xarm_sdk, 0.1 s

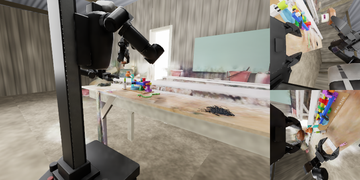R 383 84 280, 57 57 -59, -61 78 15, 54. L 294 97 126, -2 -98 -18, -99 5 -15, 73. Camera -577 -840 258, 76 62 -18, 63 -77 0
right.set_servo_cartesian([382.8, 84.0, 279.8, 165.4, 52.4, -153.5])
right.set_gripper_position(496)
left.set_servo_cartesian([294.4, 97.2, 126.2, -140.9, -76.4, -131.0])
left.set_gripper_position(671)

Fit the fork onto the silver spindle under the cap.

right.set_servo_cartesian([382.8, 83.9, 279.8, 165.4, 52.3, -153.4])
right.set_gripper_position(357)
left.set_servo_cartesian([276.9, 137.1, 66.3, -173.5, -58.2, -108.0])
left.set_gripper_position(672)
